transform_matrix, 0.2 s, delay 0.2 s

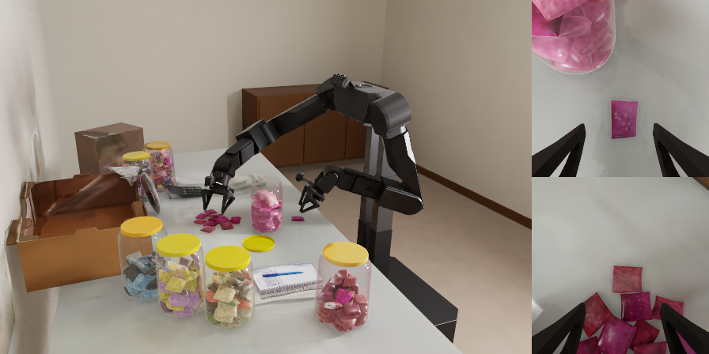R 604 5 77, 39 41 -83, 72 -69 0, 73. L 268 63 62, 59 -23 -77, -35 -94 0, 66. Camera 981 1630 809, -32 -88 -34, -94 34 0
right matrix: 0.569 0.725 0.389 0.604 0.600 -0.689 0.406 0.005 0.562 0.002 -0.827 0.077; gripper: 0.073
left matrix: 0.723 -0.354 0.594 0.268 -0.273 -0.935 -0.225 0.063 0.635 0.001 -0.772 0.062; gripper: 0.066

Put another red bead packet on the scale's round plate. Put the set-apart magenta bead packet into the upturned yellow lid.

right matrix: 0.596 0.705 0.385 0.620 0.589 -0.710 0.387 0.012 0.545 -0.004 -0.838 0.059; gripper: 0.075
left matrix: 0.724 -0.358 0.590 0.268 -0.274 -0.934 -0.230 0.062 0.633 0.005 -0.774 0.062; gripper: 0.067
